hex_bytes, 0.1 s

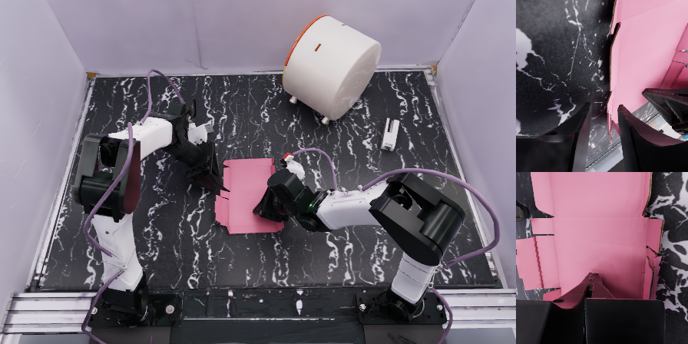R -2 928 437, -49 69 53, 82 57 1, 0. L -119 914 508, 57 82 0, 82 -57 0, 30. Camera 946, 0 86 51, 100 0 0

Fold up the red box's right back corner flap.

7FA7FD7FF800800800FFF7FF801821800800800AB1
